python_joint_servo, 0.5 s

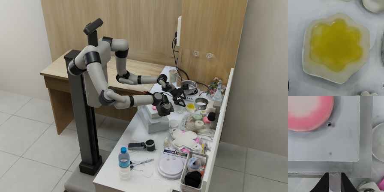R joints -43 27 -54 -86 -14 0 -78, 439 5 137, -25 33 -91, 78 62 1, 11. L joints 10 11 8 -111 16 54 10, 511 299 62, 68 15 -71, 22 -98 0, 89. Camera 863 -1439 1310, -29 77 -56, 93 36 0
right.servo_j([-0.749, 0.480, -0.939, -1.503, -0.249, 0.004, -1.370])
right.gripper.move(0.011)
left.servo_j([0.183, 0.194, 0.145, -1.944, 0.284, 0.948, 0.167])
left.gripper.move(0.089)

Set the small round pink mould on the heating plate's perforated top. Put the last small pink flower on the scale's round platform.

right.servo_j([-0.757, 0.487, -0.934, -1.507, -0.240, 0.012, -1.377])
right.gripper.move(0.010)
left.gripper.move(0.090)
